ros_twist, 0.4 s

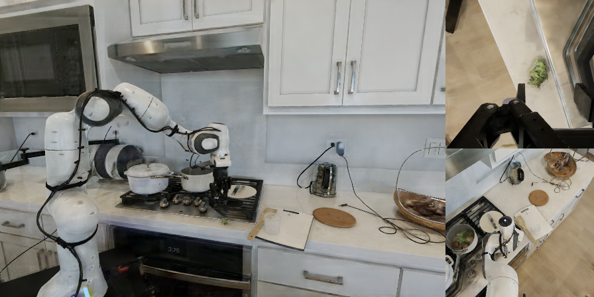R 553 -35 111, 0 -4 -100, 93 38 -2, 53. Camera 54 -817 515, 54 83 -18, 84 -55 -1

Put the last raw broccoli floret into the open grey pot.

twist: {linear: {x: -0.004, y: -0.021, z: -0.019}, angular: {x: 0.02, y: 0.01, z: 0.03}}
gripper: {position: 0.053}
